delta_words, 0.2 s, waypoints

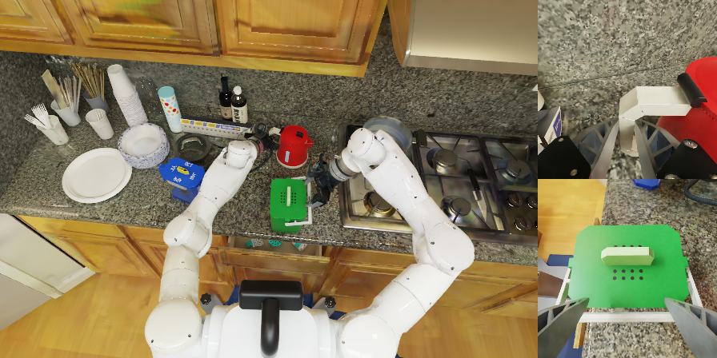R 137 943 567, -50 87 2, 5 0 100, 78. L 21 1023 896, 38 48 79, 90 0 -43, 13. Camera 1113, 1 83 55, 100 -1 0

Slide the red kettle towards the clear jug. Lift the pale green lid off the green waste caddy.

R left 21 up 9 away 2 tipaway 1 tipleft 1 L right 0 close 13
